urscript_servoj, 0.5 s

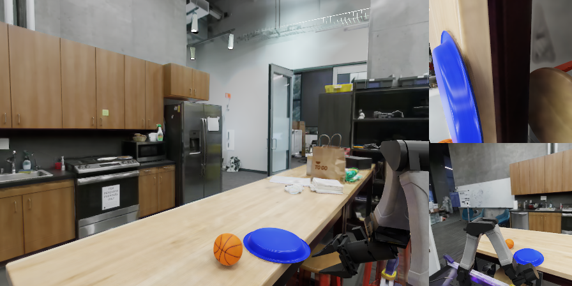R joints -73 113 44 8 -55 35, 235 -249 -3, 86 -3 -50, -50 5 -86, 43. Camera 84 473 406, 61 -79 -7, -79 -62 2
servoj([-1.2787, 1.9755, 0.7618, 0.1391, -0.9588, 0.6194])
rq_move(108)

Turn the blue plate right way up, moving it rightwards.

servoj([-1.2871, 1.9755, 0.7685, 0.1561, -0.9837, 0.6260])
